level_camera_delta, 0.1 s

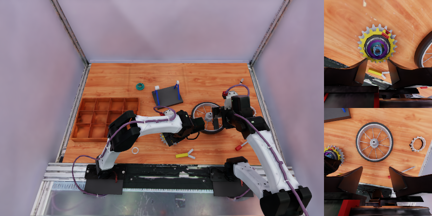R 279 786 392, -11 78 62, 99 0 17, 87. L 51 888 346, -21 91 35, 86 0 51, 68. Camera 936, -2 86 51, 100 2 0

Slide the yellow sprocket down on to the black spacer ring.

R500500500500500500501 L499497501501500500459
